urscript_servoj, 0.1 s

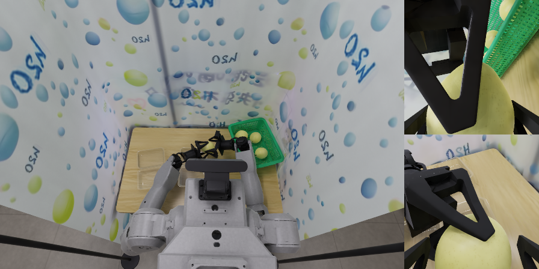R joints -6 -6 9 104 17 -36 78, 521 18 190, 15 89 -42, 96 -23 -15, 89. L joints -3 24 -19 -107 -42 -29 25, 517 26 172, 50 -86 -11, -35 -9 -93, 75. Camera -115 30 1343, 53 2 -85, 3 -100 -1
servoj([-0.1055, -0.0991, 0.1626, 1.8238, 0.3045, -0.6220, 1.3650]) # right
rq_move(4) # right
servoj([-0.0573, 0.4219, -0.3332, -1.8704, -0.7329, -0.5105, 0.4292]) # left
rq_move(42) # left

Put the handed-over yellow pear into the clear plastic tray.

servoj([-0.1067, -0.1035, 0.1663, 1.8236, 0.3099, -0.6308, 1.3660]) # right
rq_move(0) # right
servoj([-0.0569, 0.4179, -0.3315, -1.8695, -0.7359, -0.5222, 0.4074]) # left
rq_move(58) # left
